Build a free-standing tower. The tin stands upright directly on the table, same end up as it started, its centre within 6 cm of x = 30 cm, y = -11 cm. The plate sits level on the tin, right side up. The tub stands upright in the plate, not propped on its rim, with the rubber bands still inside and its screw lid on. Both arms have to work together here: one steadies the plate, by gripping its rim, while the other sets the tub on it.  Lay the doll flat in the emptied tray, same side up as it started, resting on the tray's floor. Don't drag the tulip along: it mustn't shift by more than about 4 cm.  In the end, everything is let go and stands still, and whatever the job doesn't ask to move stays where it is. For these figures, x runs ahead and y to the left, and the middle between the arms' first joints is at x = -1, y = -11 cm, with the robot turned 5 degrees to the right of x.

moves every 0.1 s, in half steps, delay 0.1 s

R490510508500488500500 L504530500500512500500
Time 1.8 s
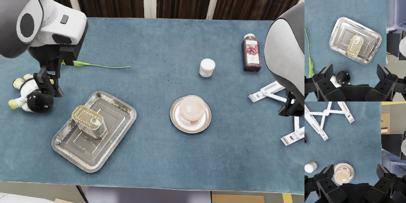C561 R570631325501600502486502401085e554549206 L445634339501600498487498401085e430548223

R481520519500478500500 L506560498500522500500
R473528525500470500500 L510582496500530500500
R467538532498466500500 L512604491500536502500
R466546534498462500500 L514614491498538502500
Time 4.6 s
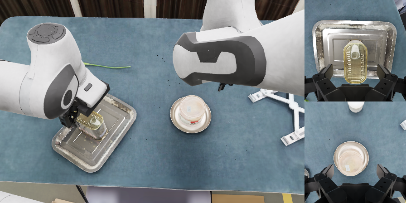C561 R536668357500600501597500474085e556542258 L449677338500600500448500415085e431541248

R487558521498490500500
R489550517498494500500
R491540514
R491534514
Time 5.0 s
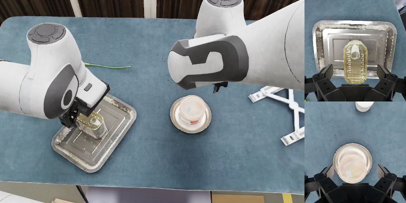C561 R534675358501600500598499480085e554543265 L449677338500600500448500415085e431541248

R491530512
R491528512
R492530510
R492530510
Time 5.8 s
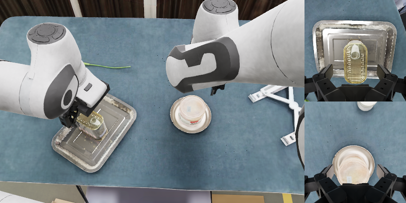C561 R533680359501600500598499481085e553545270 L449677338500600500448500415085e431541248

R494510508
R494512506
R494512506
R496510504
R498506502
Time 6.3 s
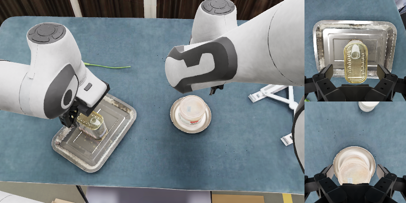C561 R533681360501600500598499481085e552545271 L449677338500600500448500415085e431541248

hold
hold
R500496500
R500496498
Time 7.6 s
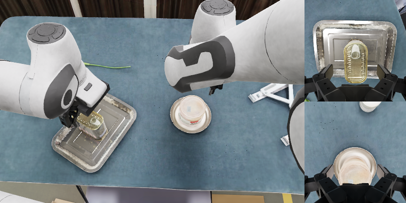C561 R532682361500600500598500481085e552546272 L449677338500600501448500415085e431541249

R498568490 L496562496
R497564488 L494566496
R495554488 L494562496
R496544490 L494554498
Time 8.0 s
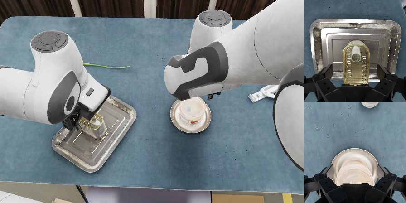C561 R533690360500600500598500481085e551548277 L449682338500600501448501415085e432540255

R496534490 L496546498
R496526492 L496534498
R493522488 L496530498
R493520484 L496530500
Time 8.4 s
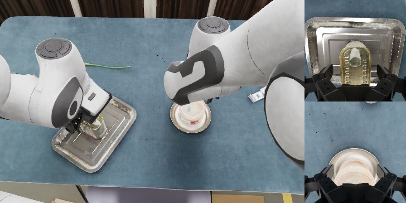C561 R533694359501600500598499482085e550549279 L448687338500600501448500415085e434540261

R493520480 L496532500
R493520478 L496532498
R493518482 L496528498
R493514486 L496524498
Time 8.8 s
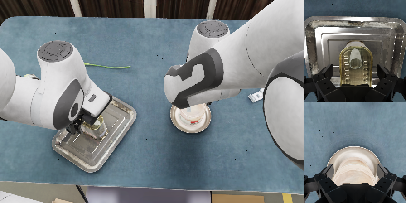C561 R532695357501600500598499482085e550549279 L448689338500600501448500415085e434540264

R494512490 L498518498
R494510494 L498516500
R494510494 L498514500
R494510494 L498514500
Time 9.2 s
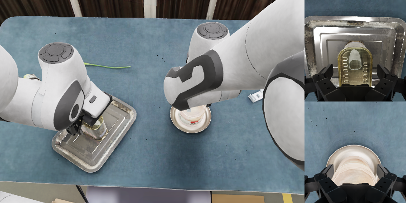C561 R532695357501600500598499482085e550549279 L448690338499600501448500415085e435540265

R494510494 L498514500
R494508494 L498510498
R496506496 L498506500
hold
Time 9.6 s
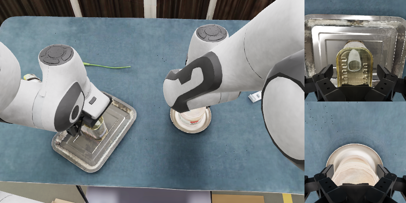C561 R532696356500600500598500482085e549550280 L448692338499600500448500414085e435541267

hold
L504496502
L504496502
L504496502
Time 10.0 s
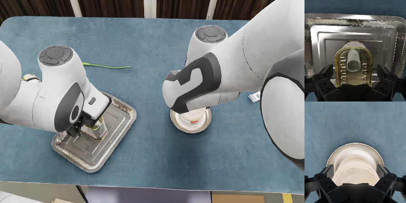C561 R531697356500600500598500481085e549550280 L448692337500600500449500414085e435541268

L502496502
hold
hold
hold
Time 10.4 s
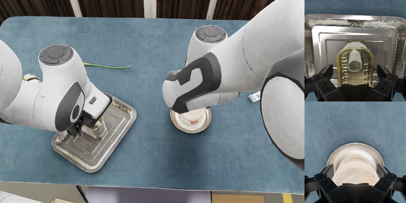C561 R531697356500600500598500481085e549550280 L448692338500600500449500414085e435541268

hold
R502498502500498500460 L500494498
R500498502500498500460 L500488498
R500498502500498500460 L500484498498500500460
R500498502500498500460 L500478498498500500460
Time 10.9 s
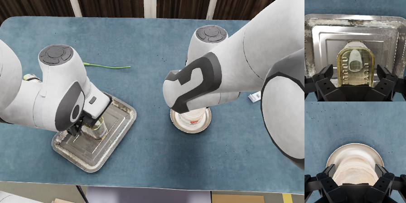C561 R531697356500600500598500481078e549550280 L448692338500600500449500414083e435541268

R500472502500504500460 L500474498500500500460
R500446502500510500460 L500468496500500500460
R504422502500526500490 L508434492500498500460
R508404500498538500490 L518400489502496500460
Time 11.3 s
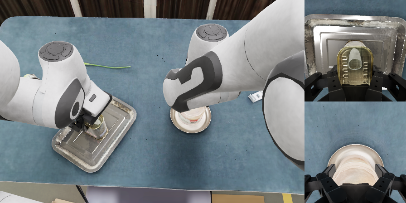C561 R531695357500600500598500478078e550549278 L448691338500600499449499414050e435540265

R514398501498544500490 L545400484504482500460
R520400501498546500490 L571412475508468500460
R520426499498536500490 L565440473508470500490
R522436499498534500490 L568468465504468502490
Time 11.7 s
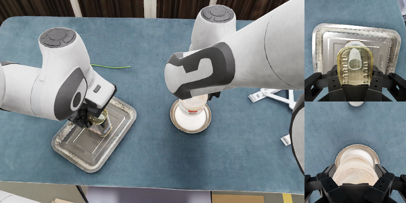C561 R532682359500600501591501459078e552545270 L454680337501600498456499410050e433540254

R522440499496534500490 L568488459502466502490
R520446499496532500490 L560494461502466502490
R522438503496534500490 L566494461502464504490
R522432503496536500490 L572494461504462504490
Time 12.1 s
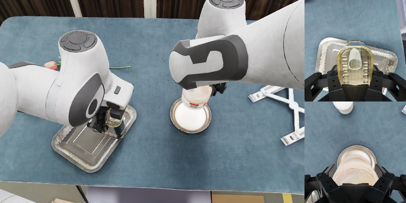C561 R535675360500600501583501445078e554543265 L466679332501600498470499405050e433540250

R520436503496534500490 L564492467504466504490
R522434503498534500490 L570492467504464502490
R522432503498536498490 L573492469504462502490
R522438499496534498490 L567492475504464502490
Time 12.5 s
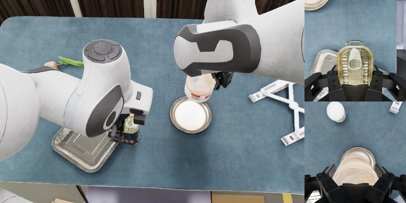C561 R537667362499600501573501431078e555542262 L477679326500600498486498401050e435540248

R518454497496522498490 L571496479504464502490
R514470493496512498490 L571500481504464502490
R510484492498506498490 L567504485502464502490
R508490490 L550506492502474500490
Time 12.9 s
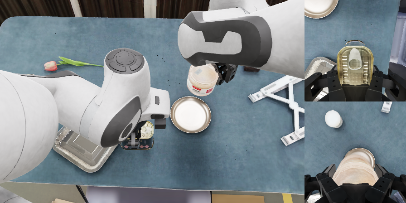C561 R539661363499600501565501424078e556542259 L487679321500600499503499400050e437541248

R508490490 L538518498502482500490
R508490490 L526526503502486500490
R508490490 L522532503502488500490
R506490494 L520530503500490500490
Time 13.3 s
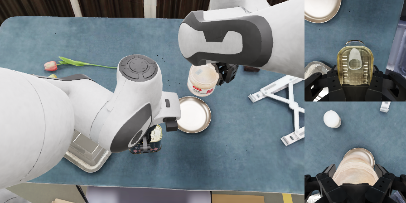C561 R539661362499600500564501423078e556542259 L492680319500600500510500401050e439540250

R502492496 L518526503500490502490
R500496498 L518522505502490502490
L518518507502492502490
L516518509504492502490
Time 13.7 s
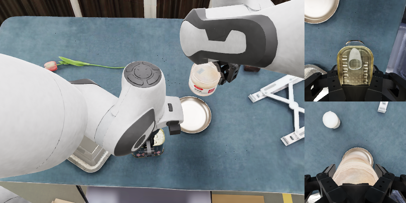C561 R540660362500600500564500423078e557541257 L494685318500600498513498401050e442540255

R500504498 L512516509504494502490
R502504498 L509512512504494502490
R502504500 L505506514
L503502516
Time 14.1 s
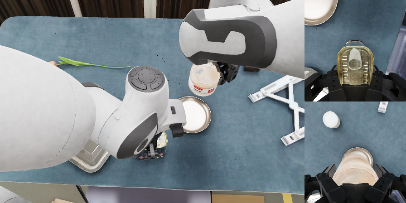C561 R540660361500600500564500423078e557541257 L495687317501600498515498401050e444540258

L501500516
L501500516
L501500516
L499500514
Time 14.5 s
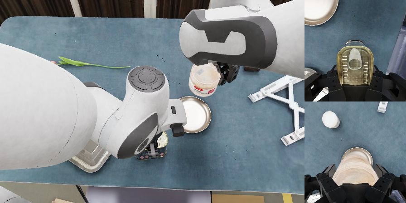C561 R540660361500600500564500423078e557541257 L496687318501600499516499401050e444541258

L498502510
L500502506
hold
hold
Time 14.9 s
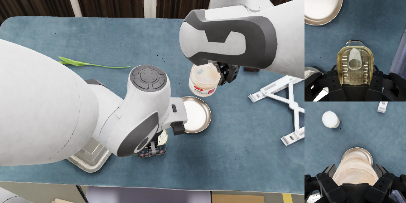C561 R540660361500600500564500423078e557541257 L496687319500600500517500401050e445541259

hold
hold
hold
L500508502
L502516504
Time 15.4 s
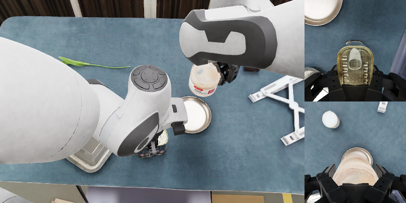C561 R540660361500600500564500423078e557541257 L496687319500600500517500401050e445541260

L502524504
L502528504
L502526502
L502524502
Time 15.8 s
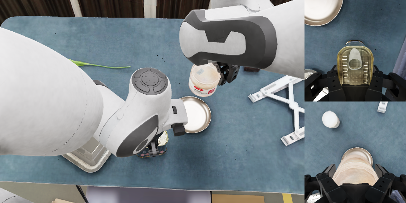C561 R540660361500600500564500423078e557541257 L496690320500600501516501401050e446541263

L498516498
L494508494
L494502494500500500529
L494502494500500500529
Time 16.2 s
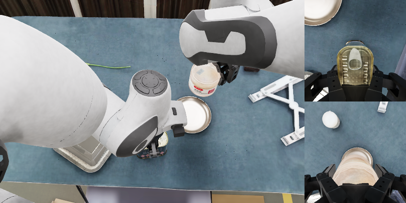C561 R540660361500600500564500423078e557541257 L496692320500600500517500401050e447541266

L494502494500500500529
L494502492500500502522
L492504492500500502510
L492504492
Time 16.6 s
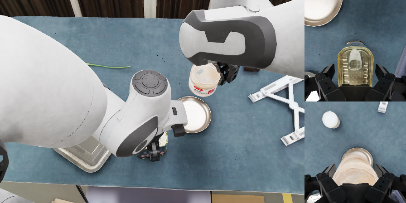C561 R540660362500600500564500423078e557541258 L496692320500600501517501401080e447541266

L490504492
L490504494
L490502494
L492502494
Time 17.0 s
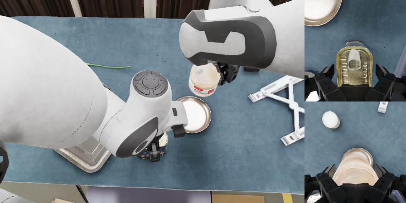C561 R540660362500600500564500423078e557541258 L496692320500600501517501401080e447541266

L494500496
hold
L500466500
L500434500
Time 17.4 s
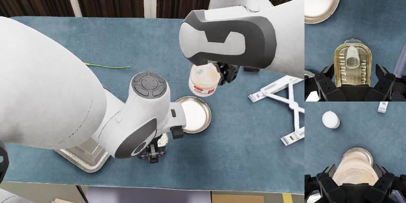C561 R540660362500600500564500423078e557541258 L495692319499600500517500401080e447541266

L500400502496496496500
L506370502490492490500
L517378513481484483460
L525400521475476475460
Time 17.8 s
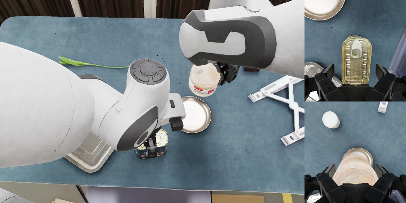C561 R540660362500600500564500423078e557541258 L493683320498600497521498402079e443540256

L536440538467472472460
L543474552460470468461
L551498566456470468475
L556514577454470468488
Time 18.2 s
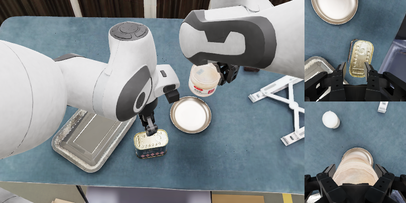C561 R540660362500600500564500423078e557541258 L494672326510599487535484408030e439540253

L558522587454470468500
L561524593454470468500
L561522597454470466500
L563518597456470466500
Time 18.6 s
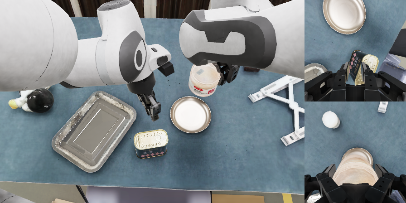C561 R540660362500600500564500423078e557541258 L498674337525592471548462421024e443542270

L561514599458468464500
L561512599460468464500
L559514593460468464500
L556518589462468464500
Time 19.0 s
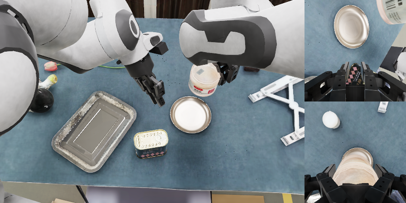C561 R540660362500600500564500423078e557541258 L503676349542581460555442440024e446547288

L556534583466472468500
L556548575471474469500
L549540558479482477500
L544542542487490481500
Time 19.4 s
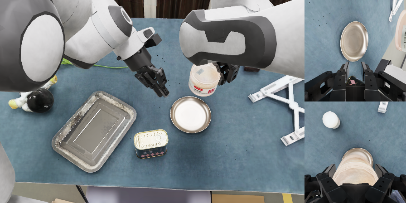C561 R540660362500600500564500423078e557541258 L507682358557569455555428458024e446555303

L541538530493494484500
L539530524497496486500
L537526520499498486500
L535522520501498486500
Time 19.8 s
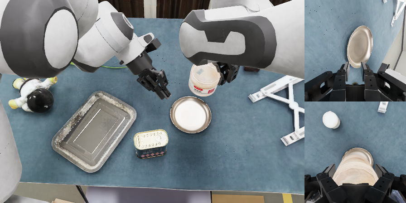C561 R540660362500600500564500423078e557541258 L508689360559566453555425464024e447561310

L535520520503498486500
L535518522503498488500
L535518522505498488500
L535518522505498488500
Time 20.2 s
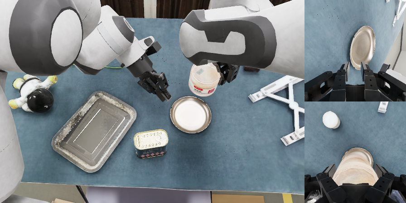C561 R540660362500600500564500423078e557541258 L509692360559565453555424465024e448563313

L535520520505498488500
L533516520505498488500
L533510520503498488500
L531504521504498490500
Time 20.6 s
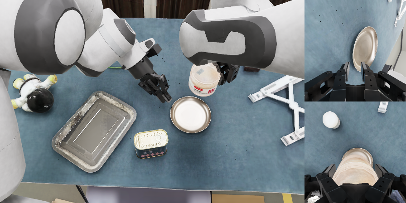C561 R540660362500600500564500423078e557541258 L509695360560565453555424465024e448564314

L531500521506498490500
L531500521506498490500
L531500519506498490500
L527502517504498492500
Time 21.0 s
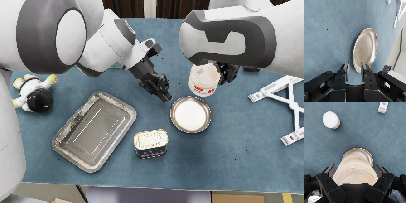C561 R540660362500600500564500423078e557541258 L510695361561564453554423464024e449565315

L519504511502500494500
L508504506
L500504504
L496500502
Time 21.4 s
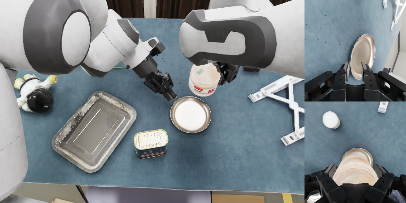C561 R540660362500600500564500423078e557541258 L514695363563563454551422463024e450566316

L494496500
L496494498
L498494496
L500494494
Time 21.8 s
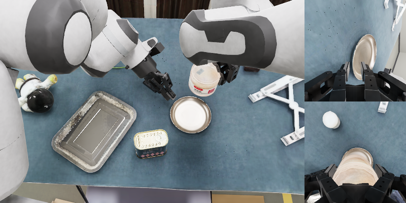C561 R540660362500600500564500423078e557541258 L513696364563563455551422463024e450567316

L500494494
L500494496
L500494498
L498494498
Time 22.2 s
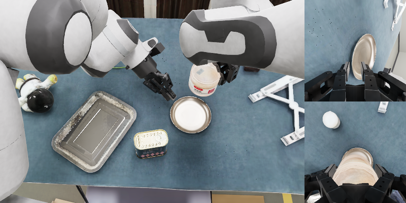C561 R540660362500600500564500423078e557541258 L513696363563563454551422464024e450567316

L498494498
L504502494
L508510490
L511516485
L513524483
L509524484
